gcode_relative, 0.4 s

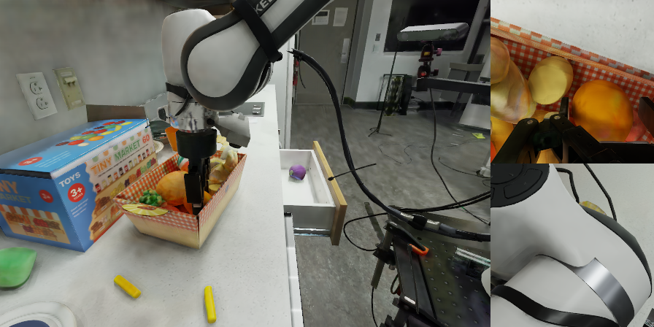R 622 103 239, -2 7 -100, -38 92 7, 72. Camera 375 451 546, 34 -82 -46, -93 -38 -2

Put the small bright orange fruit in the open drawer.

G91 G1 X-0.1 Y-0.6 Z0.7 A0.0 B0.0 C0.0 S72.1
